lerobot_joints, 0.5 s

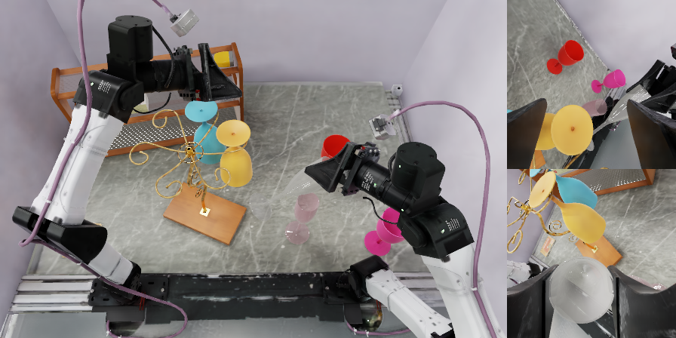R joints 23 39 65 -43 -19 33, 172 -153 351, 71 65 -27, 41 -69 -59, 53. L joints -24 91 115 -46 40 -26, 309 39 434, 39 -88 -28, -62 -47 63, 89. Camera -189 -3 949, 51 -2 -86, -1 -100 2
{"right_j1.pos": 23.1, "right_j2.pos": 39.3, "right_j3.pos": 65.3, "right_j4.pos": -42.6, "right_j5.pos": -18.8, "right_j6.pos": 32.6, "right_grip.pos": 58, "left_j1.pos": -23.6, "left_j2.pos": 90.6, "left_j3.pos": 114.7, "left_j4.pos": -45.9, "left_j5.pos": 40.2, "left_j6.pos": -26.2, "left_grip.pos": 99}

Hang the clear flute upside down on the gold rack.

{"right_j1.pos": 1.1, "right_j2.pos": 37.9, "right_j3.pos": 68.8, "right_j4.pos": -40.0, "right_j5.pos": -29.1, "right_j6.pos": 50.3, "right_grip.pos": 44, "left_j1.pos": -28.4, "left_j2.pos": 85.2, "left_j3.pos": 104.0, "left_j4.pos": -28.3, "left_j5.pos": 30.3, "left_j6.pos": -52.8, "left_grip.pos": 100}
